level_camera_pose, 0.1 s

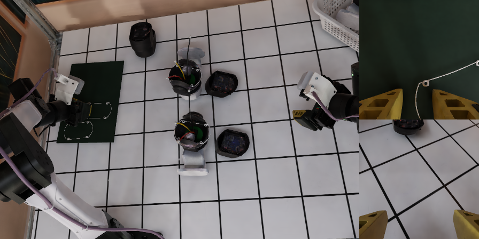R 144 800 359, -62 61 48, 52 -13 84, 62. L -472 861 430, 25 82 51, 90 0 -44, 25. Camera 877, -19 91 38, 98 20 0
R536700340438561548552487584062 L382715358525582551590500456025

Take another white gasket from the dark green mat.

R543692346440561552551478584057 L383716357525583550590499456025
